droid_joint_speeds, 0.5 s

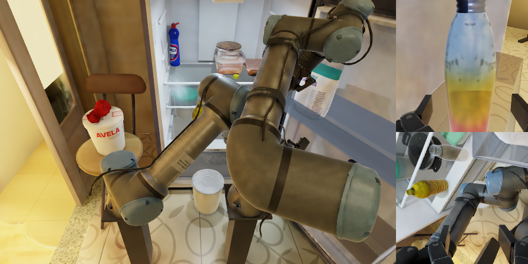R joints -115 -44 -113 -98 115 31, 185 -336 518, 38 29 -88, -72 -51 -47, 57. L joints -147 -147 -95 18 22 38, 53 -549 169, -63 -73 -26, -76 64 4, 88. Camera -567 -10 878, 80 -3 -60, -3 -100 2

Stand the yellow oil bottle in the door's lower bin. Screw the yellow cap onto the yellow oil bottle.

[0.18, -0.06, 0.00, 0.07, -0.04, -0.08, 0.36, 0.06, 0.06, -0.12, 0.03, 0.04, 0.02, 0.00]
